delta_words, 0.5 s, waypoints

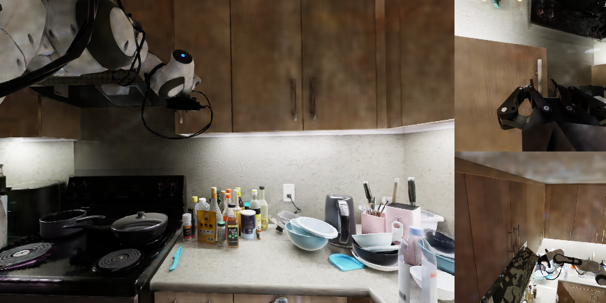R -230 -216 989, -23 35 91, -97 -2 -24, 47. Camera 484, 0 0 100, 100 1 0

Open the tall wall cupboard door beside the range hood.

R left 5 up 6 away 22 tipaway 1 cw 1 tipright 1 close 47
